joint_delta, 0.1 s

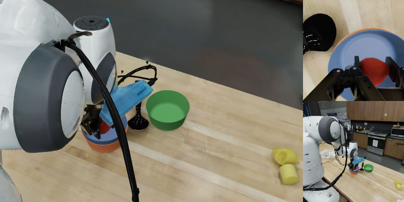R joints 0 1 7 -142 1 144 -58, 470 57 46, 0 1 -100, -89 45 0, 46. Camera -141 -240 876, 65 18 -73, 27 -96 0

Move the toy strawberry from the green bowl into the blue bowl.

R500517499511487502503460
